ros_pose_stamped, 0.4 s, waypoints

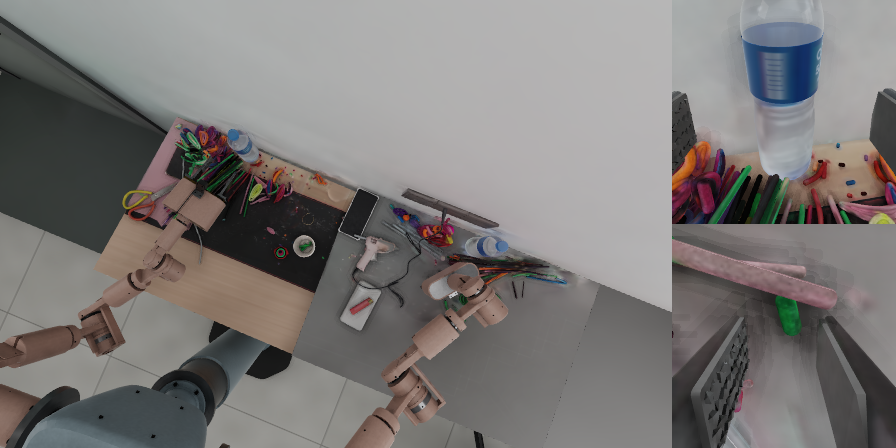R 560 -596 25, 0 0 -100, -74 67 0, 31. L 651 150 134, 95 -20 -24, -21 -98 -1, 81. Camera 534 -262 1249, 7 3 -100, 33 -94 0
right_pose: {position: {x: 0.5598, y: -0.5963, z: 0.0251}, orientation: {x: -0.406, y: 0.914, z: -0.001, w: 0.001}}
right_gripper: {position: 0.0307}
left_pose: {position: {x: 0.6513, y: 0.1495, z: 0.1339}, orientation: {x: 0.784, y: -0.084, z: 0.612, w: 0.061}}
left_gripper: {position: 0.0814}

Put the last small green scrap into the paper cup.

right_pose: {position: {x: 0.5598, y: -0.5959, z: 0.0124}, orientation: {x: -0.407, y: 0.913, z: 0.000, w: 0.001}}
right_gripper: {position: 0.0304}
left_gripper: {position: 0.0818}
